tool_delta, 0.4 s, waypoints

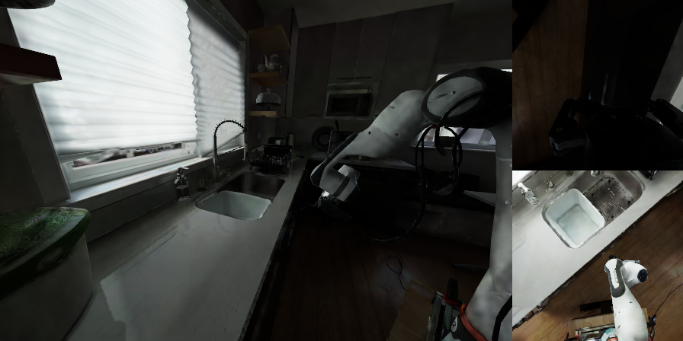R 284 500 701, -40 91 9, -89 -41 20, 84. Camera 433, 1 29 96, 100 -3 0

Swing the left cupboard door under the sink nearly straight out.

R429488575483493515500
